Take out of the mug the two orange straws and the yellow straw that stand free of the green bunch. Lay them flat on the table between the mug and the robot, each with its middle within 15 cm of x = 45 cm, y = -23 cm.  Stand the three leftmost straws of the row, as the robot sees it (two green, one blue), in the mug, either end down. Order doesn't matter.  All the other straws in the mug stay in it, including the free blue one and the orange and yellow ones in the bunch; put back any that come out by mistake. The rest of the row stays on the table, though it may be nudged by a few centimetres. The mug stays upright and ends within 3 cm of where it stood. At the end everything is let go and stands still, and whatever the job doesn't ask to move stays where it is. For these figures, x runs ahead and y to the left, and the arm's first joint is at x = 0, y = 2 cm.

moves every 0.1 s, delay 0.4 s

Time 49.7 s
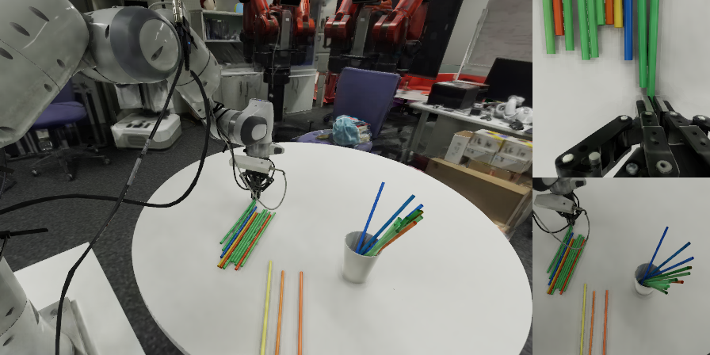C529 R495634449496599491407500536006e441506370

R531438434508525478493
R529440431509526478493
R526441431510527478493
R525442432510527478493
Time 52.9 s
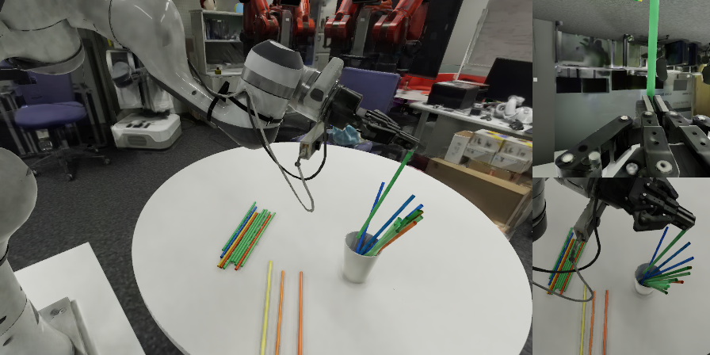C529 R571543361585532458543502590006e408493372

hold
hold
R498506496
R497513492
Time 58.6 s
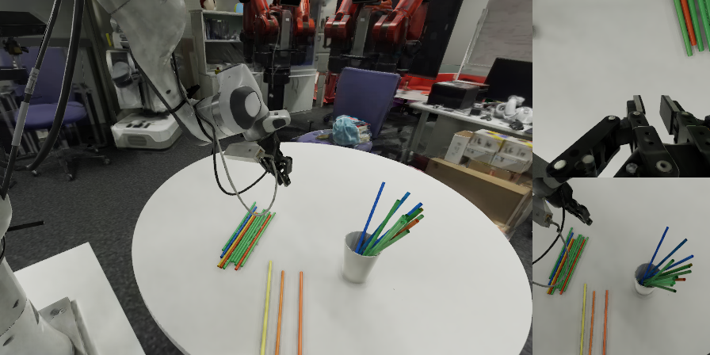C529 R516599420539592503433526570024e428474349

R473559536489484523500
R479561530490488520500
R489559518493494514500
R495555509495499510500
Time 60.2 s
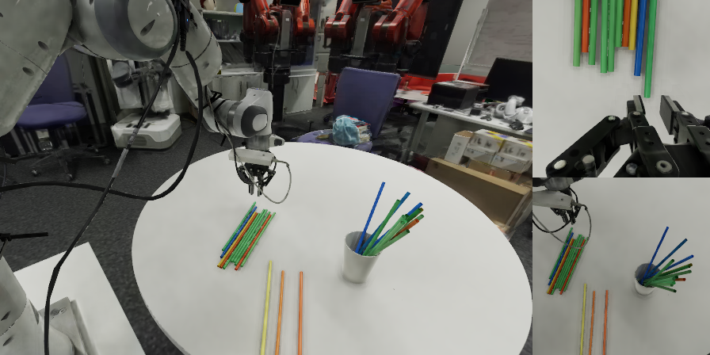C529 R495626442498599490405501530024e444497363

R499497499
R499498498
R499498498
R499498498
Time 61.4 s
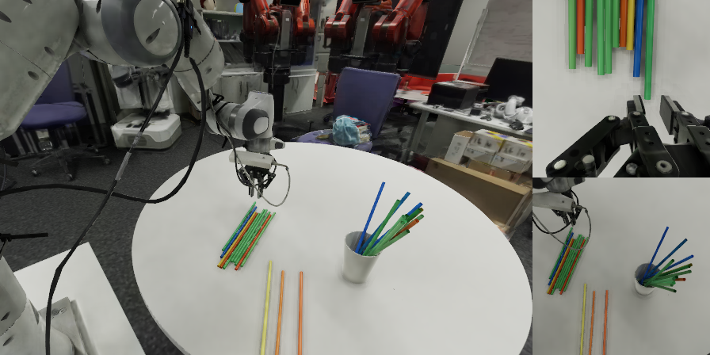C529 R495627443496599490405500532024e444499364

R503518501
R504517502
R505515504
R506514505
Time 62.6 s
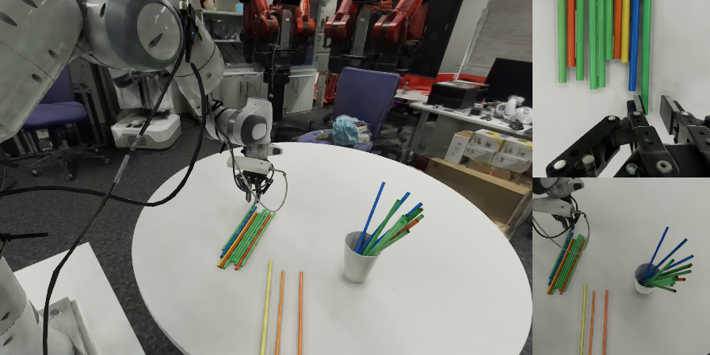C529 R493632441495599488405499532024e445500365

R503503503501499499476
R502500502500499499479
R500500501500499500489
R500499500500499500493
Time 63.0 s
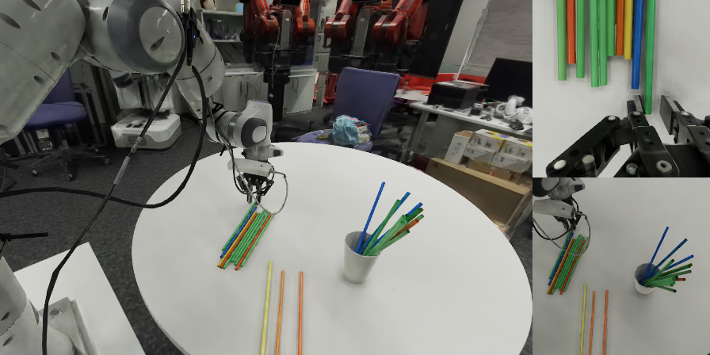C529 R494634442496599489405500532023e445501365

R500499500500499500493
R500499499500500500493
hold
hold
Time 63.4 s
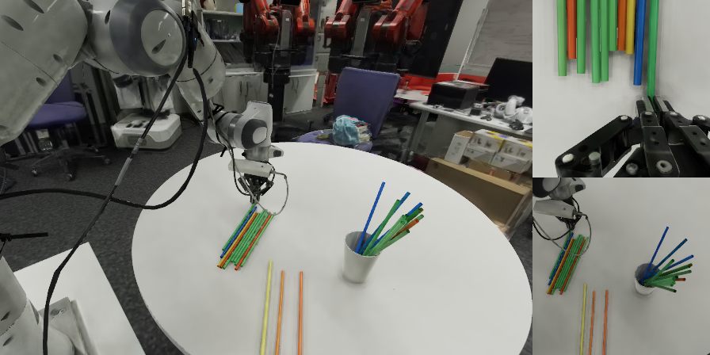C529 R494634443497599490405500532006e445502365

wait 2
R500490499
R500481499
R504463494501502497493
R508446487502505495493
R516438472504511489493
R521437459506517483493
R524439447508522479493
R524442440509525477493
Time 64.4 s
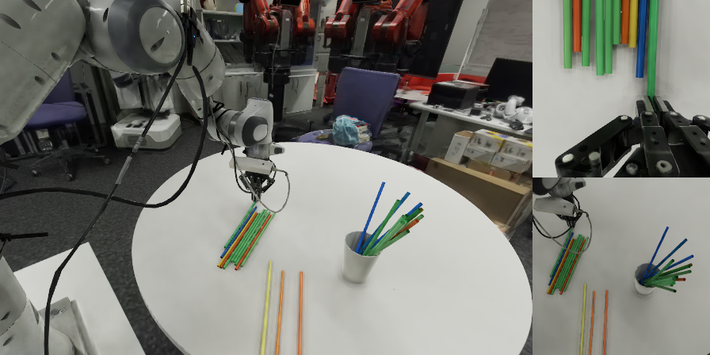C529 R496631444498600492405501532006e444500364

R522443437511526477493
R521443437512526477493
R520443438513526477493
R519444440514526477493
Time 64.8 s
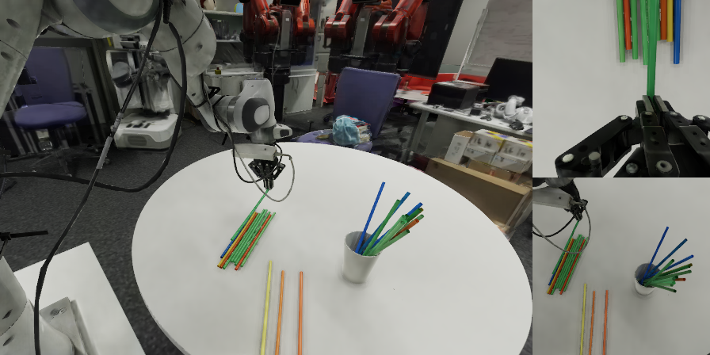C529 R509614437517599497413516546006e439487358

R519445443514526478493
R520447445515526478493
R522448447515526478493
R525448449515525478493
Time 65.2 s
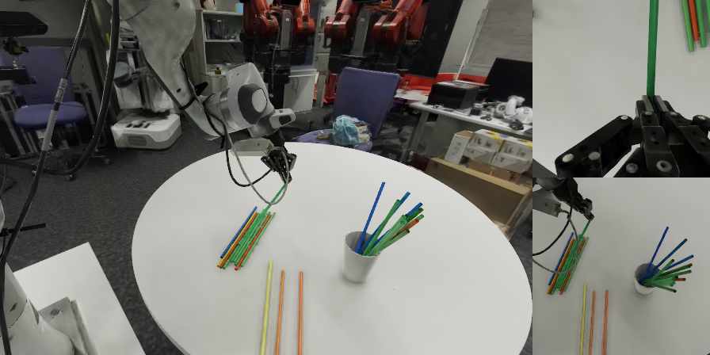C529 R522597420544590499434533568006e429475350

R527448450515525477493
R530447448514526477493
R531446448514526476493
R532445449514526475493
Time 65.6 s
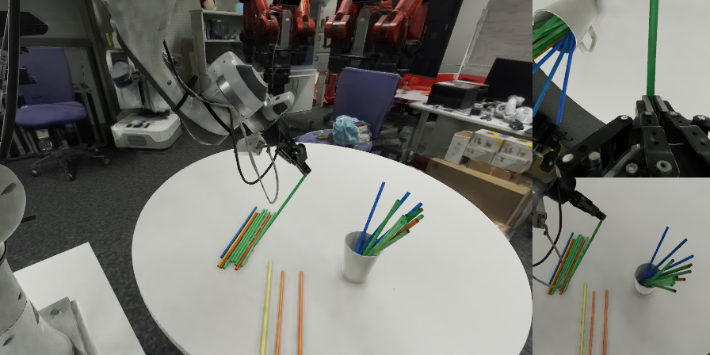C529 R532582406564577496460538583006e422469344

R533444449514526474493
R534443450514526474493
R535443453514525474493
R535443456513523474493
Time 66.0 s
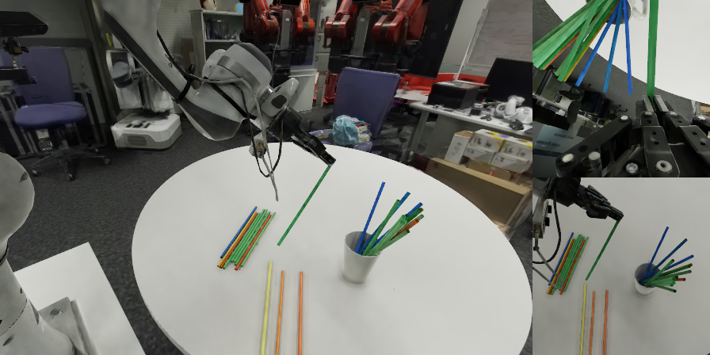C529 R544565389581556486494531595006e418465338

R531453463511519477493
R529463468508516480493
R524481475505511486493
R521494480503508490493
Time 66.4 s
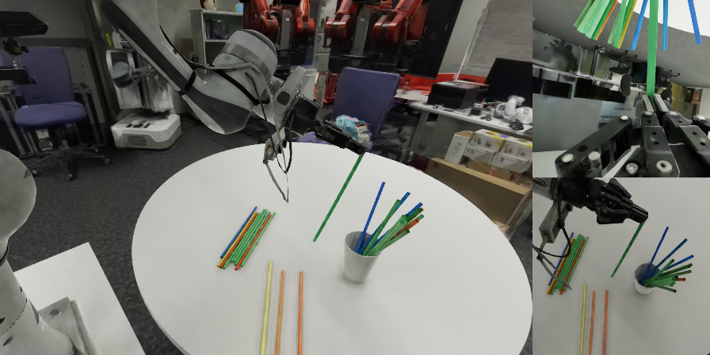C529 R554552375588539472522519596006e418464336

R515498488501505493493
R510498496501503495493
R507497502501501497493
R506497504
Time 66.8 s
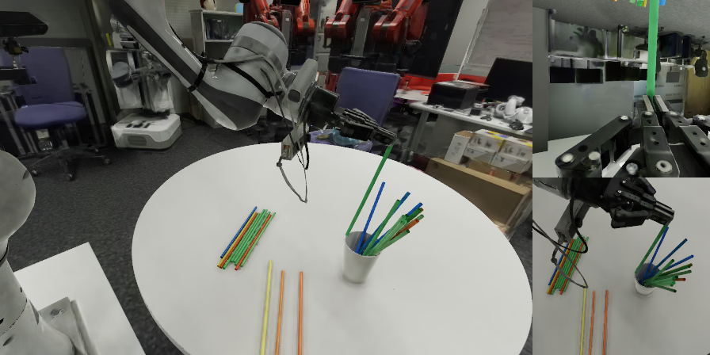C529 R563542364588527460541503591006e418465338

R505497503
R505497502
R504497501
R502498501
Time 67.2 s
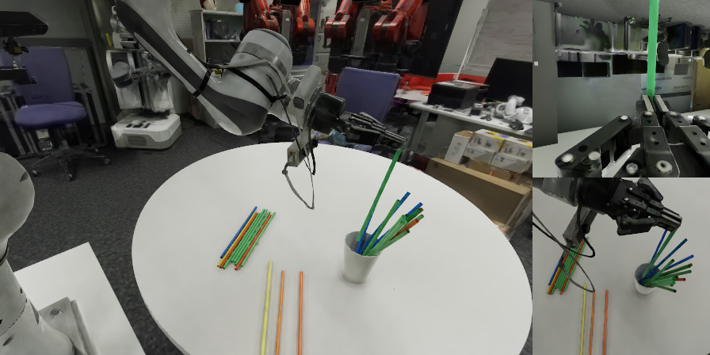C529 R565542361587523457543502590006e419467342

hold
hold
hold
hold
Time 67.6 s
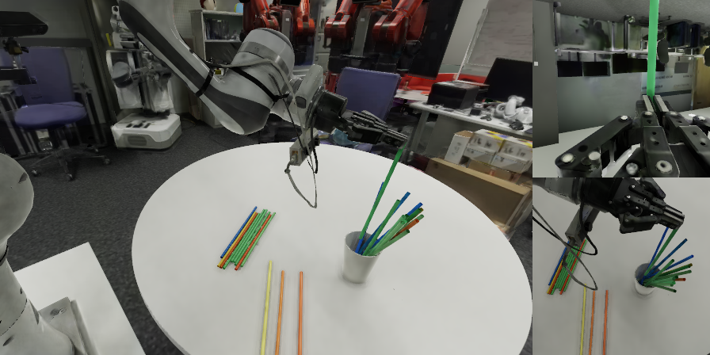C529 R566542362588523457544501590006e419468342

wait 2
R499508498
R498515497
R498527496
R499537496
R500543496
R502545497
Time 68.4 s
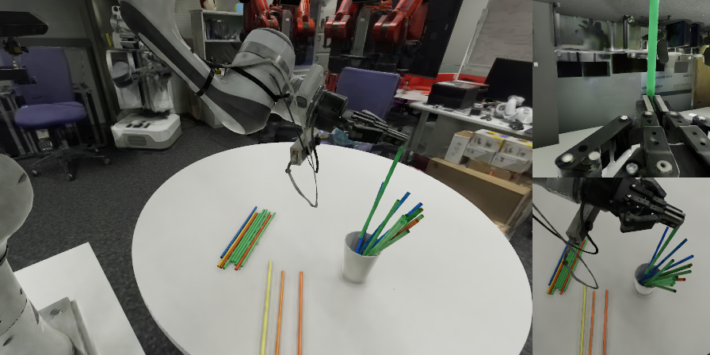C529 R566542362588523457544500590006e420468343

R503543497
R504540498
R504535499
R504530500
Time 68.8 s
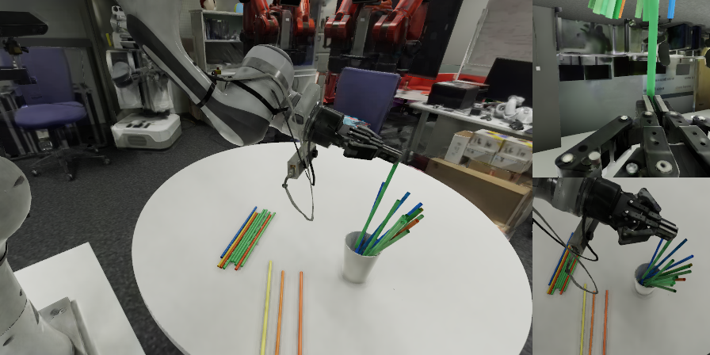C529 R565551361587524457544500590006e421471347

R505524501
R505520502
R506513502
R505507501
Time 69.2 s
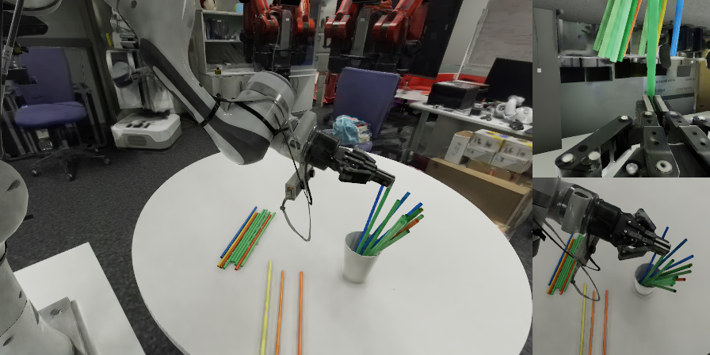C529 R565563360587523456545500589006e423476354

R505503501499499500517
R504502501500499500517
R504502501500499500517
R503502500500499500508
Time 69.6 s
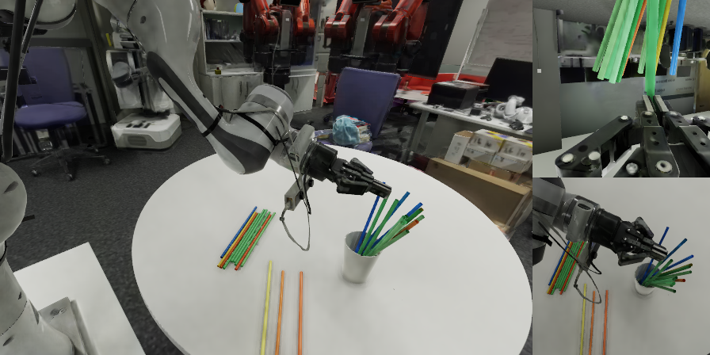C529 R565568360587523456545500589006e424480358

R503502500
R502501500
hold
hold
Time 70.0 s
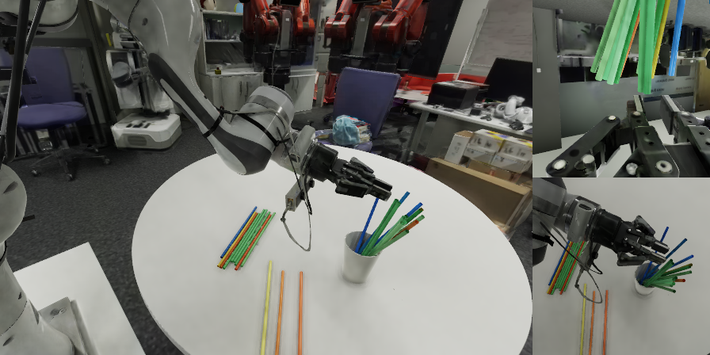C529 R565569361587522456545500590024e424480358

hold
hold
hold
hold
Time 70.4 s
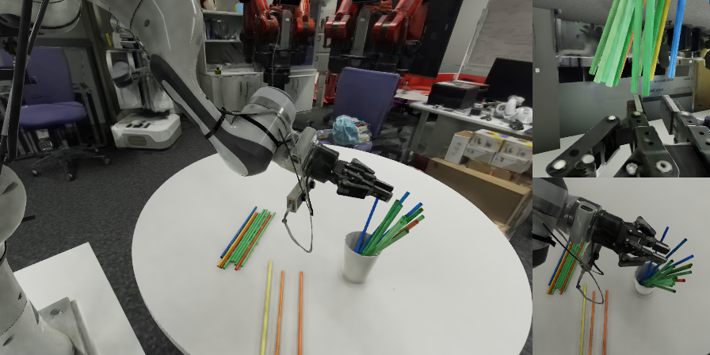C529 R566569361587522457544501590024e424481359

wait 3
R492495503
R485490507
R474489515499497503500
R463489521497495506500
R456500525495491513500
R454510526492487518500
R453520528490483523500
R453529532489480527500
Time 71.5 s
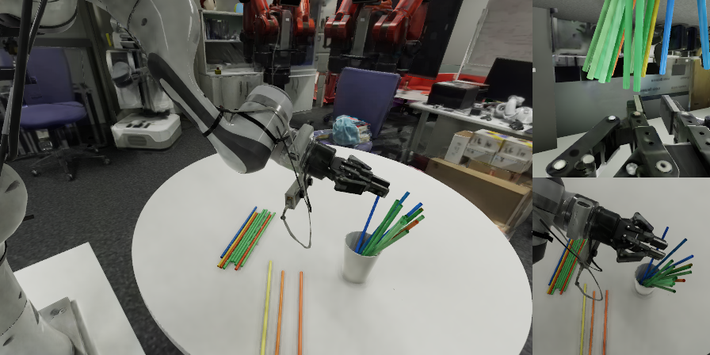C529 R565568363588522459542500591024e423481359

R452532535489478529500
R451532538489476530500
R452532538489476530500
R453532537489477530500
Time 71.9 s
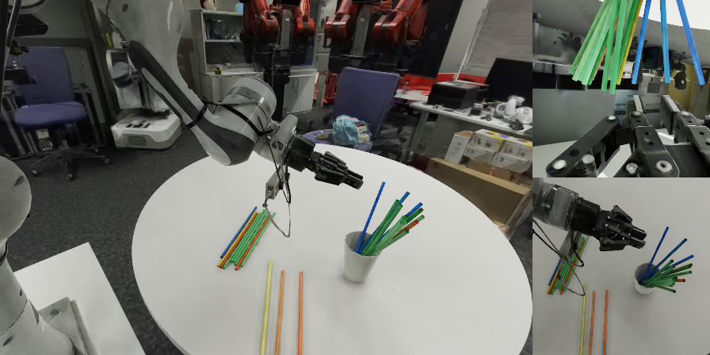C529 R554572375590533470527513595024e419475353

R454532537488477530500
R455532538488476529500
R455532538488476529500
R456532537489475528500
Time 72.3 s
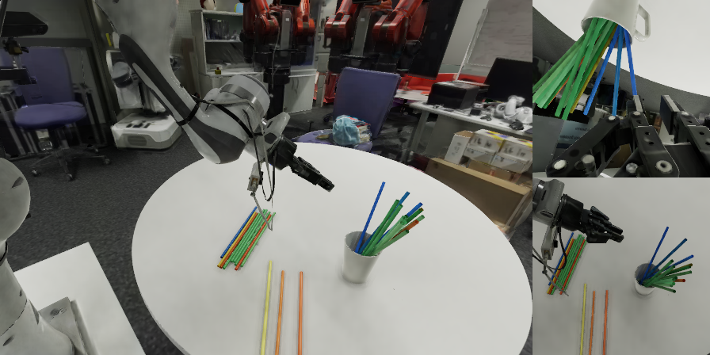C529 R542583388582555486497528596024e420471348

R456531538489475528500
R457531538489474528500
R457531538488474528500
R458533536487474527500
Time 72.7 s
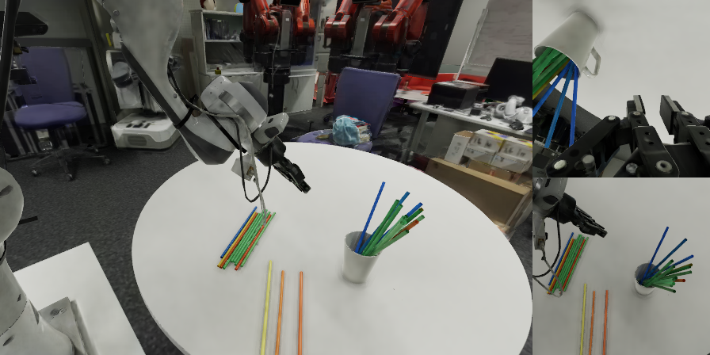C529 R529593401565576496466533588024e425471346

R458536536486475528500
R457541538486475528500
R458544539486476528500
R458545539487477528500
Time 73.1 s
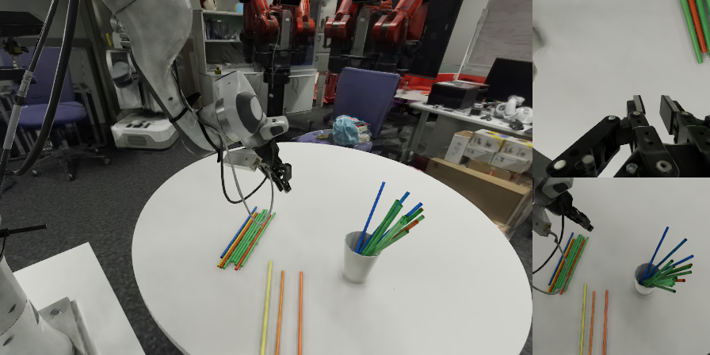C529 R517602415542591503437527572024e431473346

R464547533489480525500
R468547528491483523500
R477545518493489517500
R483542510495493512500
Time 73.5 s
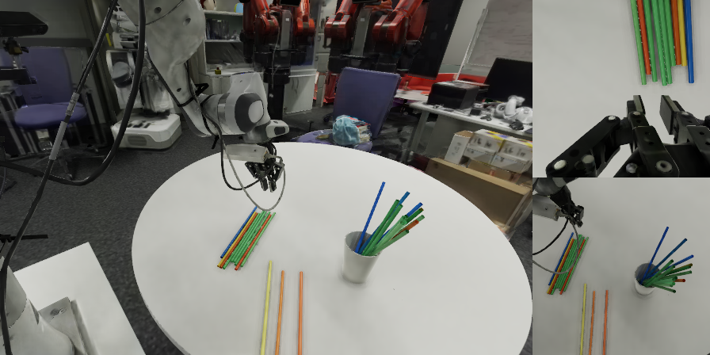C529 R505610426519598499416517551024e439479349

R486530504496497509500
R486519500497498507500
R485510498497499507500
R485506497497499506500
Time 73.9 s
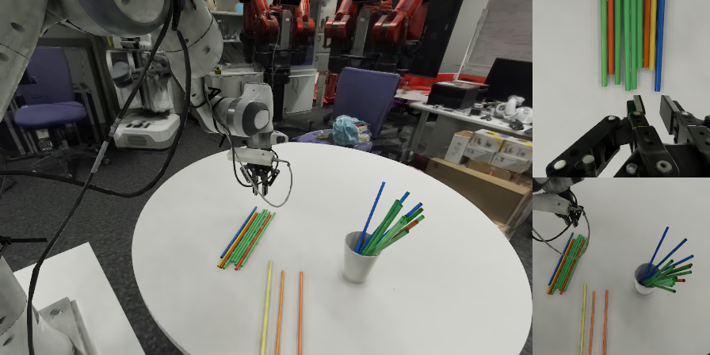C529 R500621434503600493407506536024e445489355

R484505496497499506500
R484506495497500506500
R487506496498500505500
R492505498499500503500
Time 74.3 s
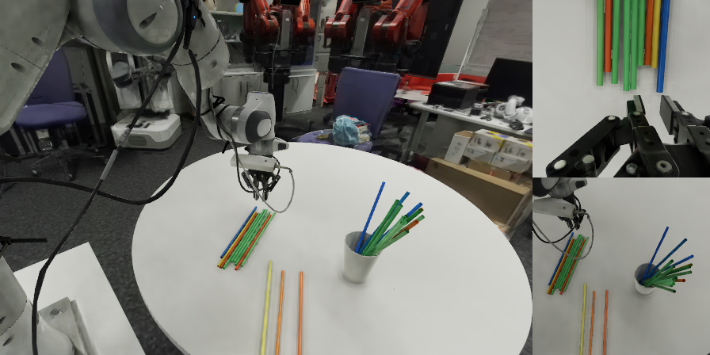C529 R500626436502600492406504534024e448493357

R496503499
hold
hold
hold
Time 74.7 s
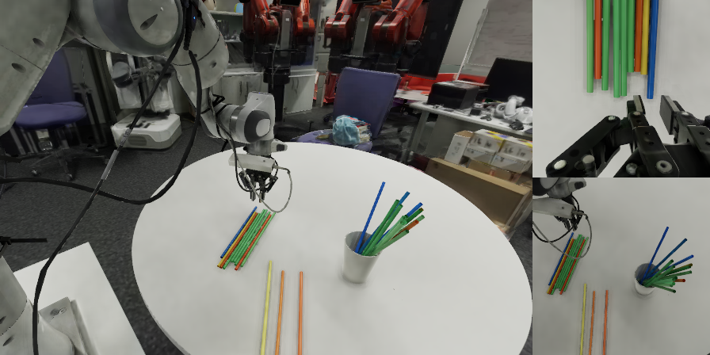C529 R497626435498600490406502534024e448493358

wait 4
R499505499
R498510499
R498515499
R498518500
R500517502
R502515504
